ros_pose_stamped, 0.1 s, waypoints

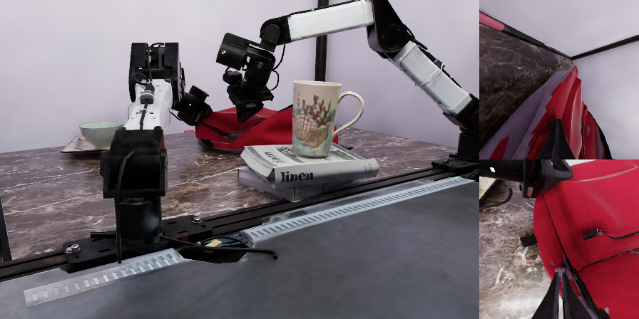R 380 2 99, 61 -7 -79, 2 -100 9, 6. L 581 -12 85, 33 -87 -35, -21 -43 88, 0. Camera -552 563 269, 83 -49 -25, -51 -86 -1
right_pose: {position: {x: 0.3804, y: 0.0020, z: 0.0993}, orientation: {x: 0.946, y: 0.022, z: 0.319, w: 0.042}}
right_gripper: {position: 0.0064}
left_pose: {position: {x: 0.5806, y: -0.0120, z: 0.0855}, orientation: {x: 0.822, y: 0.001, z: 0.202, w: 0.532}}
left_gripper: {position: 0.0000}

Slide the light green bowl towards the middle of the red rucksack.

right_pose: {position: {x: 0.3807, y: 0.0019, z: 0.0987}, orientation: {x: 0.947, y: 0.021, z: 0.319, w: 0.043}}
right_gripper: {position: 0.0057}
left_pose: {position: {x: 0.5810, y: -0.0124, z: 0.0796}, orientation: {x: 0.826, y: 0.002, z: 0.201, w: 0.527}}
